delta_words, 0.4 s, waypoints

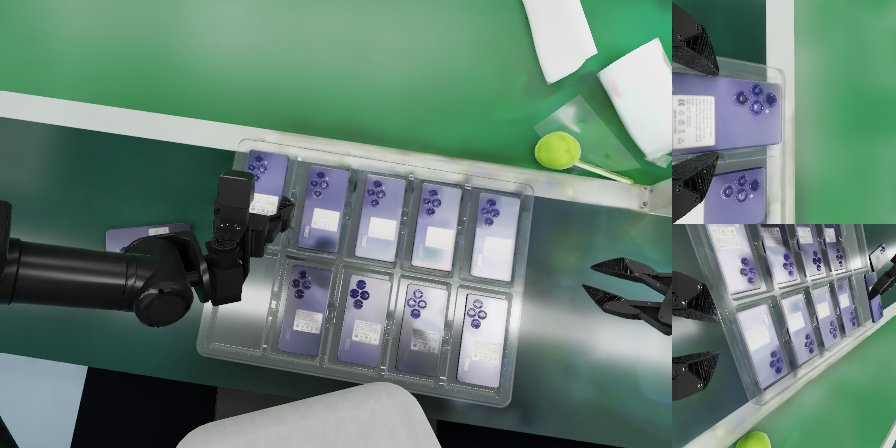R 418 876 55, -62 71 34, 49 1 87, 29. L -136 960 214, 10 77 63, 99 0 -16, 76. Camera 1011, 0 99 16, 100 0 0

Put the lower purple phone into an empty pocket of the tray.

R right 0 tipaway 0 open 1 L right 2 down 4 tipaway 0 close 16
